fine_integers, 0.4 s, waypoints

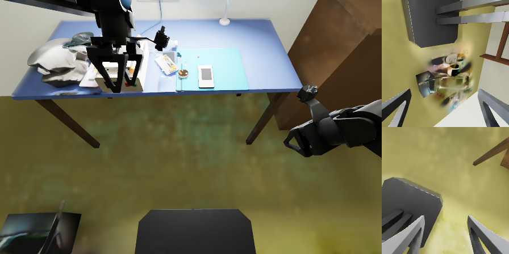R 413 -251 197, 29 13 -95, 42 -91 0, 59. L 502 173 303, -61 1 -79, -79 0 61, 92. Base. Camera 221 25 587, 50 -1 -86, -1 -100 0
41302,-25092,19682,-29656,-6501,-4920,5907,50156,17335,30340,18438,-18525,-6338,9216,0,0,0

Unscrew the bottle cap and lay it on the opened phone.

41298,-25101,19681,-29658,-6499,-4917,5988,50170,17319,30325,18429,-18523,-6338,9168,1982,260,8
